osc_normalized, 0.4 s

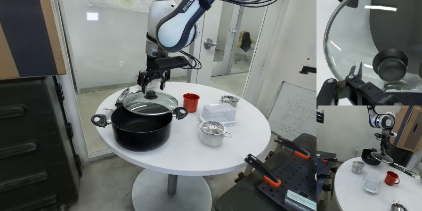R 618 184 167, 14 0 -99, -1 100 0, 82. Camera 39 552 446, 74 -50 -45, -56 -83 2

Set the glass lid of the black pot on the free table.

[-0.002, 0.002, -0.010, 0.000, 0.000, 0.000, -0.90]
